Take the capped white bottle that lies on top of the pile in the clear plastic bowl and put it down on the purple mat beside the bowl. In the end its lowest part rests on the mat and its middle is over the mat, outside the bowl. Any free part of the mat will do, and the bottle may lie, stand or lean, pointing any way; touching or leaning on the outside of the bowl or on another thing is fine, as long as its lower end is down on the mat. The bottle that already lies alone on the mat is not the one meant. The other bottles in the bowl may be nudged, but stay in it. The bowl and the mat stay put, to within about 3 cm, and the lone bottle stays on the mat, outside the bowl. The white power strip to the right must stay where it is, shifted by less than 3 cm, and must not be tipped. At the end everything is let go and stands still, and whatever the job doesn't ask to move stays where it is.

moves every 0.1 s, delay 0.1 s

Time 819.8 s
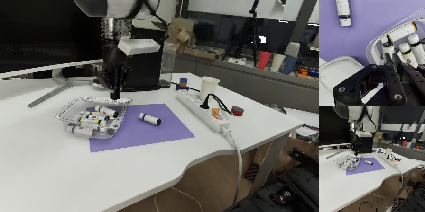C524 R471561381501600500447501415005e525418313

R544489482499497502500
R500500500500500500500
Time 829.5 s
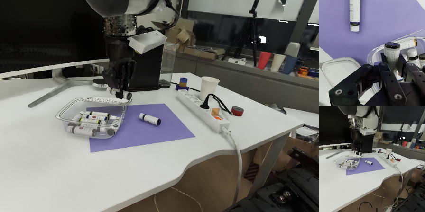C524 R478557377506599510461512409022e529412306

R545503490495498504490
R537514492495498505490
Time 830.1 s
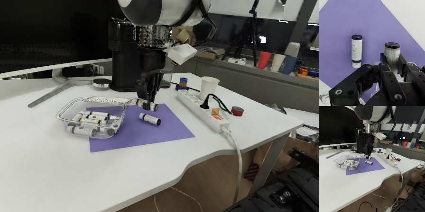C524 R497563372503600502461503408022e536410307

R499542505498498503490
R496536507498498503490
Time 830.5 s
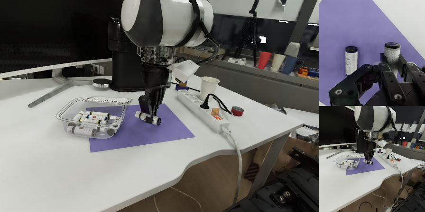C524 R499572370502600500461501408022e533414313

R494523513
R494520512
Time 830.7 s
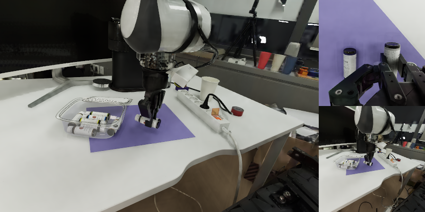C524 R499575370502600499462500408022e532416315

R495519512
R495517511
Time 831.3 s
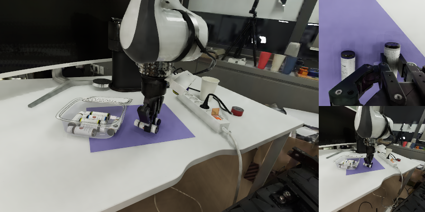C524 R499579370502600499462500408022e530419319

R496511511
R496509511
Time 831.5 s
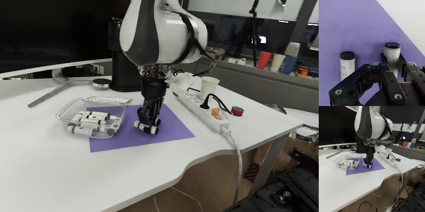C524 R499580370502600499462500408022e530420319

R496508511
R496507511
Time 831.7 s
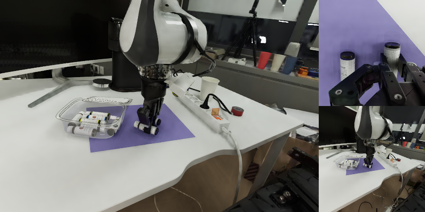C524 R499581371501600499462500408022e530420320

R497507509
R498506506
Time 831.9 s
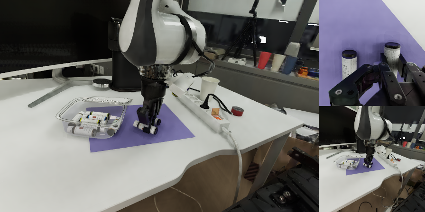C524 R498581372500600499462500408022e529421320

R498504503
hold
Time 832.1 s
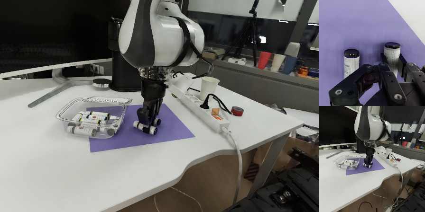C524 R498582373500600499462499407022e529422321

hold
hold
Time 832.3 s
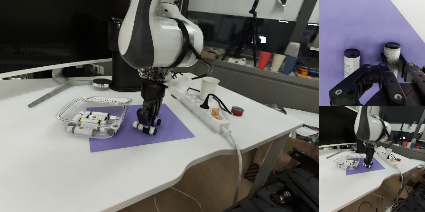C524 R498583373500600499462499407022e529422322

hold
hold
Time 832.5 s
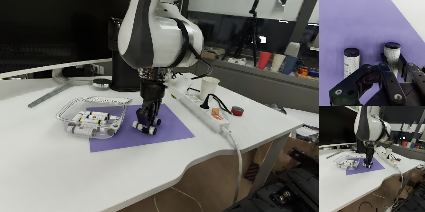C524 R497583373500600499462499407022e529422322

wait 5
R501499499500501500526
R501499499500501500526
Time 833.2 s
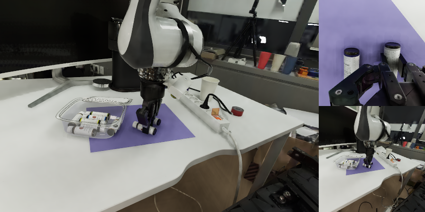C524 R497583373500600499462499407022e529422322

R501499499500500500525
R501499499500500500518
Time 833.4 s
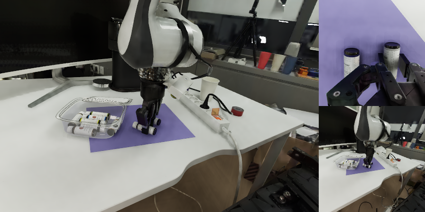C524 R497583373500600499462499407034e529422322

R501499499500500500509
hold
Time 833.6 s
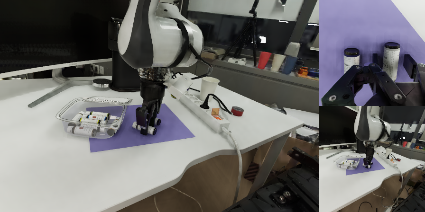C524 R497583373500600499462499407047e529422322

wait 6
R500492500
R500485500
R501472500
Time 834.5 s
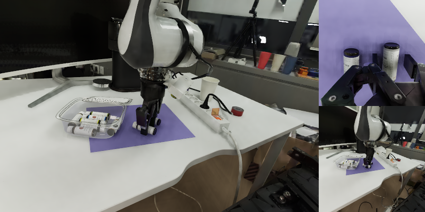C524 R497582373499600500462499407048e529422321

R501461499
R503448497
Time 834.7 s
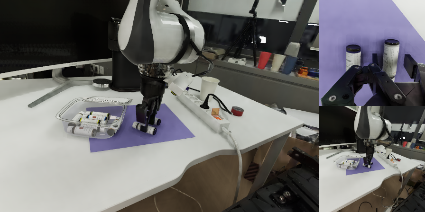C524 R497579374499600501462500407048e530420320

R504439496
R505442495
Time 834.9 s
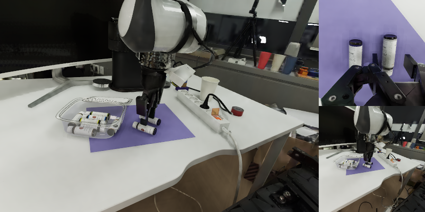C524 R496573374498600501462500407048e533416316

R505448494
R505467494
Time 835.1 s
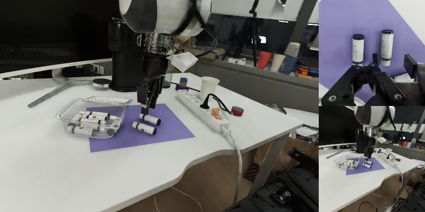C524 R496564375498600500462500408048e536411310

R505483494499500497500
R505495495499500497500
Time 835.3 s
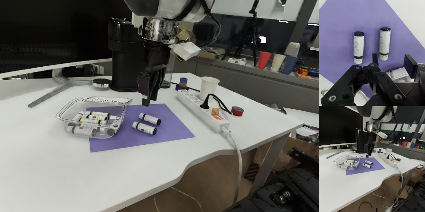C524 R496558374497600501462499408048e539409306

R505501496499500497500
R504502498499500497500
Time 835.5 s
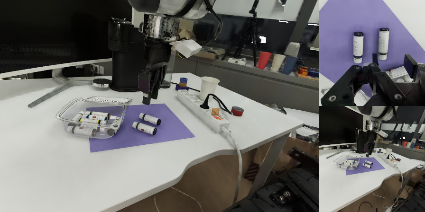C524 R497557374497600501462499408048e540408305

R503501499499500497500
hold
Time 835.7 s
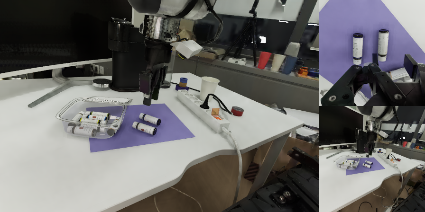C524 R497557373498600500462499407048e540408305

hold
R499499502
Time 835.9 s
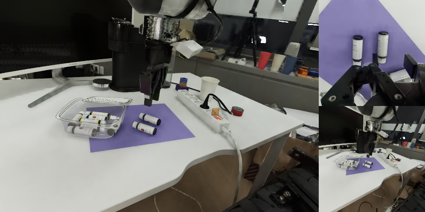C524 R498558373499600500462500407048e540408305

R498499503
R498499503
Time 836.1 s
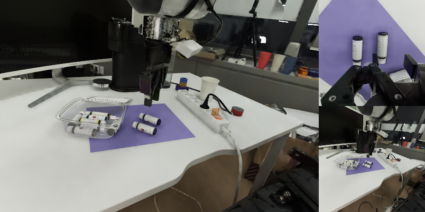C524 R498558373500600500462500407048e540408305

R499500502
hold
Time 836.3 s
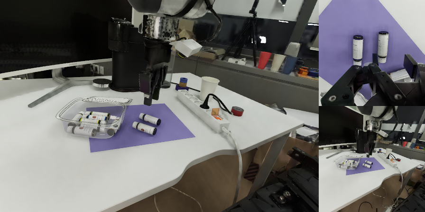C524 R498557373500600500462500408048e540408305

hold
hold
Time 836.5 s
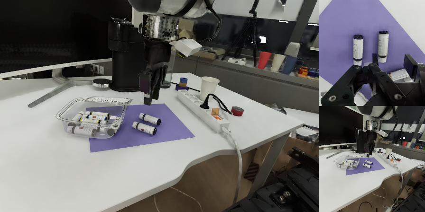C524 R498557373500600500462500408048e540408305

hold
hold
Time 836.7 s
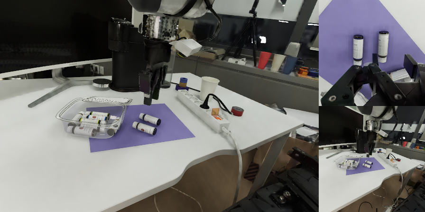C524 R498557373500600500462500408048e540408305

hold
hold
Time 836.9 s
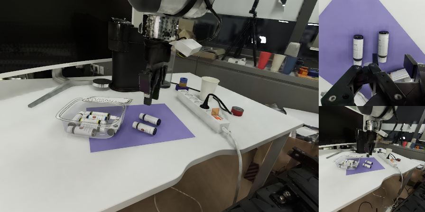C524 R498557373500600500462500408048e540408305

hold
hold
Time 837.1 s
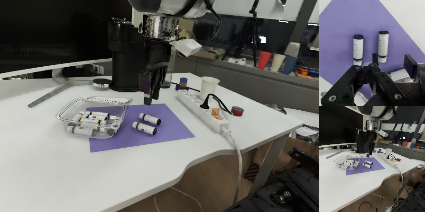C524 R498557373500600500462500408048e540408305

hold
hold
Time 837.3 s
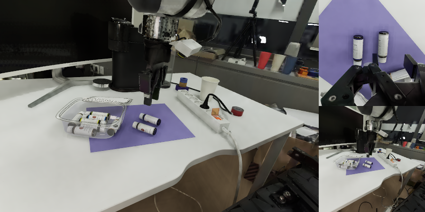C524 R498557373500600499462499408048e540408305

hold
hold
